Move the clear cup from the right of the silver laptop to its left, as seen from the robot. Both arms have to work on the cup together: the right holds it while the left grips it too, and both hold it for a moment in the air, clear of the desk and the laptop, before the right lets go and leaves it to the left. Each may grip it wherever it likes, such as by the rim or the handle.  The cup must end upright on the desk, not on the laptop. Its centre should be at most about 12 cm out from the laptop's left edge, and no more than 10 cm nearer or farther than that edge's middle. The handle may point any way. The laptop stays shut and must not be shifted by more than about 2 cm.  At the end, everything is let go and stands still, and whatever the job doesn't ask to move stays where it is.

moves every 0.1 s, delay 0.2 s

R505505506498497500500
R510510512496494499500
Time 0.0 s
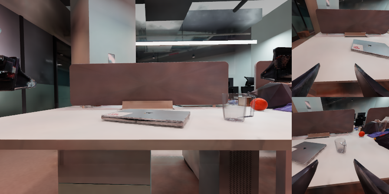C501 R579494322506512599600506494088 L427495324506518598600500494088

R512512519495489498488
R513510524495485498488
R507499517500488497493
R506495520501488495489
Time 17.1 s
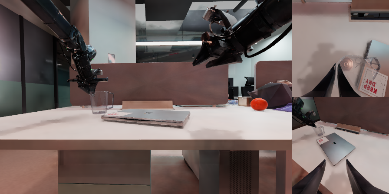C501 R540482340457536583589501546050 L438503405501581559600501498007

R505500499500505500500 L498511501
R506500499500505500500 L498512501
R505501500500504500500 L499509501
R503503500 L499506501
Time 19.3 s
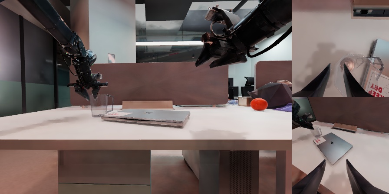C501 R542482339462536585591501540050 L437508406499581559600502499033

L501486497
L501474494
L500462485501500499510
L500455479502500499510
L501462474501500500515
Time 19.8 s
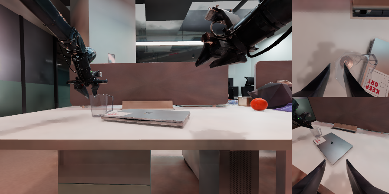C501 R542482339462536585591501540050 L437501403500581558600501498037

L500474471500500500511
L501490480499500500506
L500497493
hold
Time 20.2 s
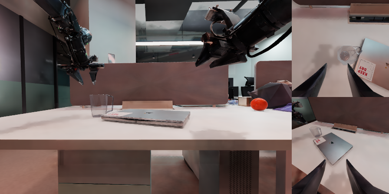C501 R542482339462536585591501540050 L437488394501580559600501498052

L500502500
hold
hold
hold
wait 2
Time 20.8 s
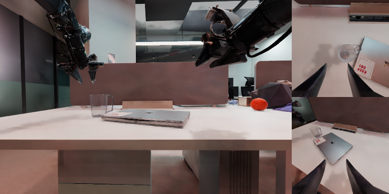C501 R542482339462536585591501540050 L437489394500581559600501498052

hold
hold
hold
hold
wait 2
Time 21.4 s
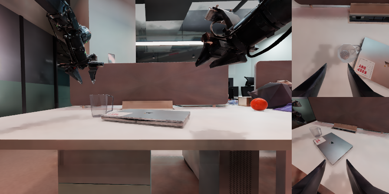C501 R542482339462536585591501540050 L437488394500580559600501498052

hold
hold
hold
hold
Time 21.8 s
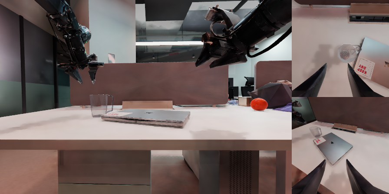C501 R542482339462536585591501540050 L437488394500580559600501498052

done
